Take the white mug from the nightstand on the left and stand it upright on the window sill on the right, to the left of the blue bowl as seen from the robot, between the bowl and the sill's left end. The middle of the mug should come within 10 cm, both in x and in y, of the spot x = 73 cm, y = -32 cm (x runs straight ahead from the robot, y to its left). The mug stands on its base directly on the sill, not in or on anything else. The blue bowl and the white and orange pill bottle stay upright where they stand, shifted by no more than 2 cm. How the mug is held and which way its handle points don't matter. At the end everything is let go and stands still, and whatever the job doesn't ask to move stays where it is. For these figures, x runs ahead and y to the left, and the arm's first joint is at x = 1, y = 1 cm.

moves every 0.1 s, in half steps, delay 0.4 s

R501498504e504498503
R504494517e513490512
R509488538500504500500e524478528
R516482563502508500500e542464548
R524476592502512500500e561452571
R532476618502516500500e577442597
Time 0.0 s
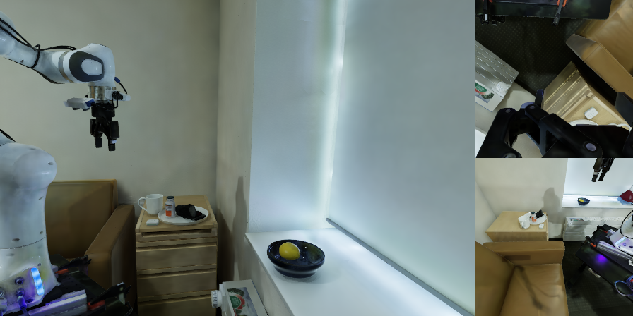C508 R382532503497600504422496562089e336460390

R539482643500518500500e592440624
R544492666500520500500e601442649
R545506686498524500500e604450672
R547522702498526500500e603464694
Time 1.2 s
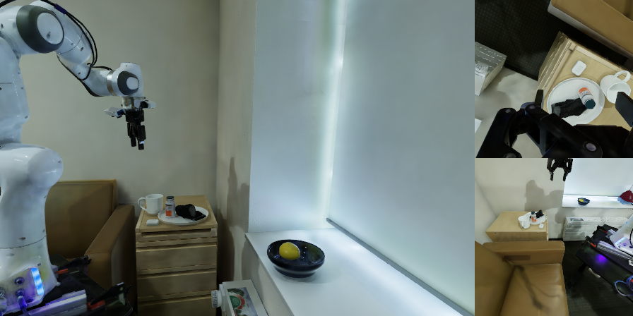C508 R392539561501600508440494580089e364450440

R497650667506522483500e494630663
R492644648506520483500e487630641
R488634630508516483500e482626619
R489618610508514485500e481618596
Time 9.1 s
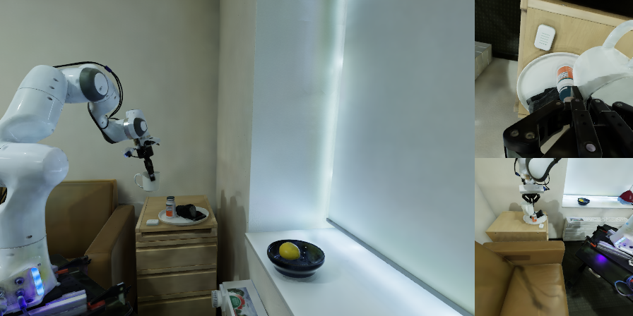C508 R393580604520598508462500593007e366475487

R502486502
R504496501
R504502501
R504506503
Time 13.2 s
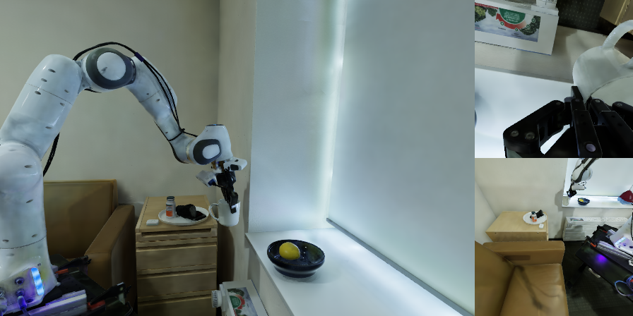C508 R497594521520598510463498593007e404468458

R463484507506496501493
R467484506506496501493
R472486500
R474488496
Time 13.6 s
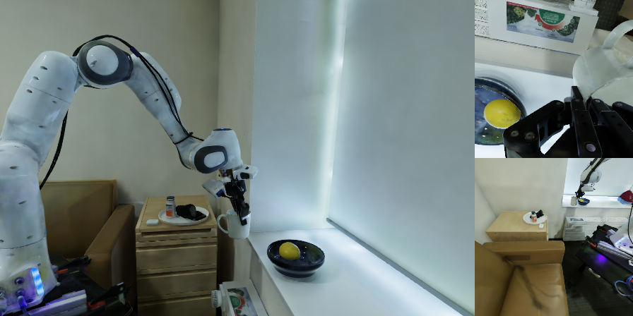C508 R504596501521597510463499593007e407467449

R478490495
R485492494
R493494495
hold
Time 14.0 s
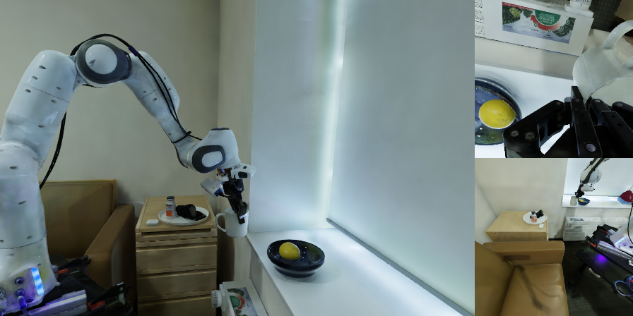C508 R502595503521597511462497592007e406466449

hold
R504504503
R504504503
R504504503
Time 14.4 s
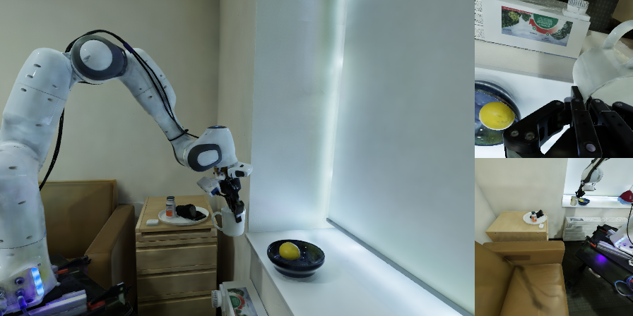C508 R500594502521597513461496592007e404464448

R533508509
R563512515
R572514516
R590520520
R598526524
R588526524
R593526527
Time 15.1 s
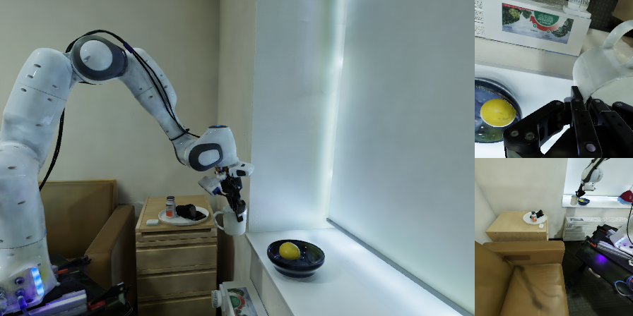C508 R503593502522597513461496592007e405465448

R597528528
R587524526
R593528525
R595532525
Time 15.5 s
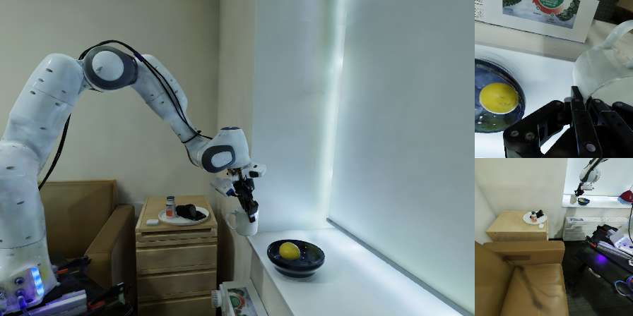C508 R514595504522596514461496592007e411470450

R588530524
R576540523
R562548521
R550550519
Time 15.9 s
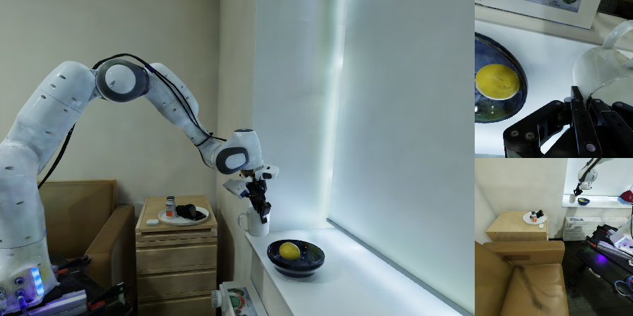C508 R525596506522597514462496592007e418478452

R542546516
R534540515
R531532512
R523524511
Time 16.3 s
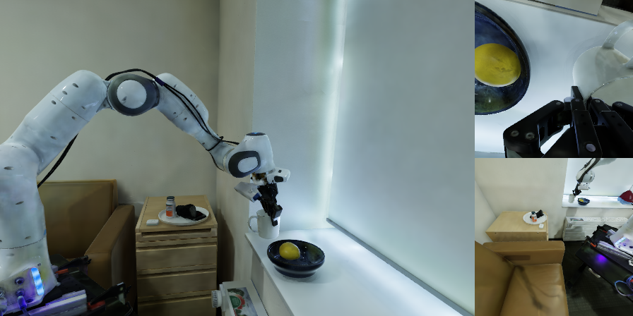C508 R535600508522597514462496592007e424486453

R515524508
R511526508
R507530507
R507532507
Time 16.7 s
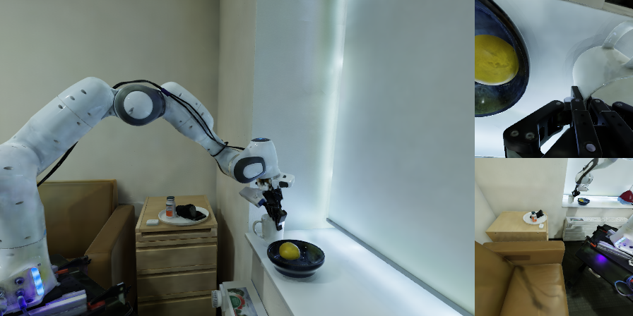C508 R539604509522597514462496592007e427492455

R507526507
R507520507
R507516505
R505514505
